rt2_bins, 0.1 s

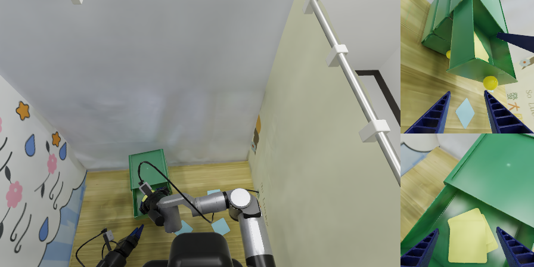R 375 204 234, 48 49 -73, 68 -73 -4, 84. L 241 252 184, 83 -35 -45, 13 -65 75, 51. Camera 67 -22 1368, 49 -2 -87, -3 -100 0

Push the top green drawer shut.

0 130 128 134 128 128 129 46 136 125 126 128 129 128 127
